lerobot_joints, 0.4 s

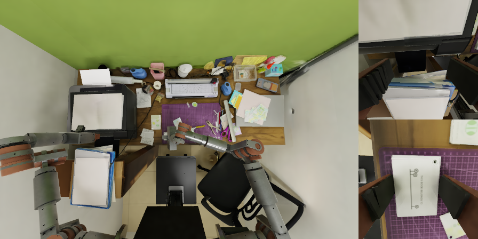R joints -16 91 16 -62 72 79 -19, 421 38 30, 3 26 -96, 100 1 4, 59. L joints -154 -49 124 -113 -85 130 -71, 433 430 272, 0 -1 -100, -3 -100 1, 72. Camera 462 -37 897, 9 0 -100, 0 -100 0
{"right_j1.pos": -16.1, "right_j2.pos": 90.6, "right_j3.pos": 15.6, "right_j4.pos": -62.2, "right_j5.pos": 72.0, "right_j6.pos": 79.0, "right_j7.pos": -19.4, "right_grip.pos": 81, "left_j1.pos": -154.0, "left_j2.pos": -48.5, "left_j3.pos": 123.7, "left_j4.pos": -113.3, "left_j5.pos": -85.5, "left_j6.pos": 129.5, "left_j7.pos": -71.0, "left_grip.pos": 100}

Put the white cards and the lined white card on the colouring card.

{"right_j1.pos": -16.2, "right_j2.pos": 90.5, "right_j3.pos": 15.6, "right_j4.pos": -62.1, "right_j5.pos": 71.9, "right_j6.pos": 78.9, "right_j7.pos": -19.6, "right_grip.pos": 79, "left_j1.pos": -154.0, "left_j2.pos": -48.5, "left_j3.pos": 123.7, "left_j4.pos": -113.3, "left_j5.pos": -85.5, "left_j6.pos": 129.5, "left_j7.pos": -71.0, "left_grip.pos": 100}
